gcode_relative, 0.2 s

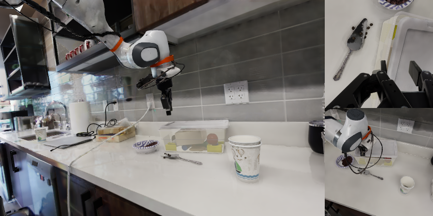R 626 -64 214, 29 14 -95, 87 38 33, 39. Camera 11 -502 268, 79 61 -5, 61 -79 -11

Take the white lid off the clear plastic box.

G91 G1 X4.2 Y-0.3 Z-0.8 A0.4 B0.3 C-1.1 S40.1
